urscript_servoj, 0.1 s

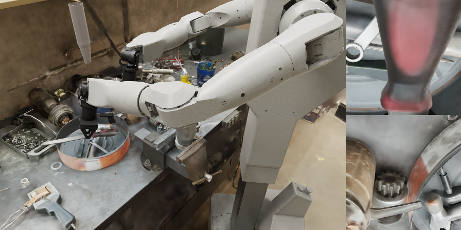R joints -65 -30 78 86 30 20 80, 632 -29 177, 12 5 -99, 26 96 8, 39. L joints 70 30 -88 -62 -37 -29 64, 760 174 120, 21 8 -97, -36 93 0, 23. Camera 322 976 833, 9 -80 -59, -99 -11 0
servoj([-1.1291, -0.5150, 1.3675, 1.4925, 0.5157, 0.3562, 1.3885]) # right
rq_move(144) # right
servoj([1.2242, 0.5321, -1.5318, -1.0835, -0.6379, -0.5018, 1.1168]) # left
rq_move(191) # left

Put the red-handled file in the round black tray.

servoj([-1.1184, -0.6021, 1.3666, 1.5722, 0.5073, 0.3509, 1.3987]) # right
rq_move(142) # right
servoj([1.2140, 0.4600, -1.5239, -1.0541, -0.6166, -0.4120, 1.1674]) # left
rq_move(255) # left
